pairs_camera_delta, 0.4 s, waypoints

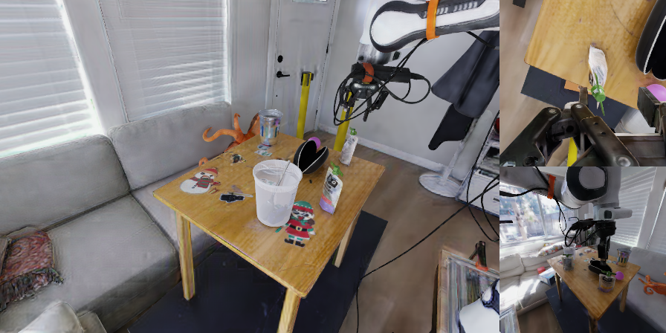R 342 -159 814, -1 81 58, -97 -14 18, 52. Camera 468, 2 -84 -53

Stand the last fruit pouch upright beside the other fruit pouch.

position x=+15 y=-10 z=+23 rotation rx=-3.2 ry=-2.6 rz=-1.0 grip=-1
